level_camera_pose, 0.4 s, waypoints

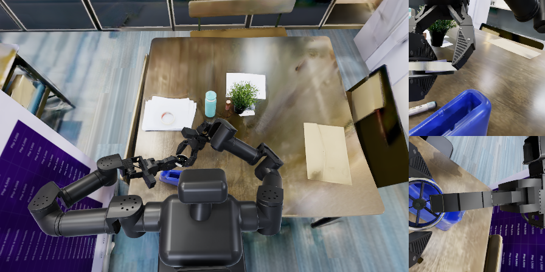R -111 1099 422, -57 70 -43, -42 20 89, 80. L -131 1091 411, 81 44 39, -29 87 -40, 21. Camera 1255, 1 89 46, 100 -1 0
R472775355443570457458520589080 L467773353581544539471587460021

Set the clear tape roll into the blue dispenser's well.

R472775355442570457458520589100 L467773353581544539471587460008
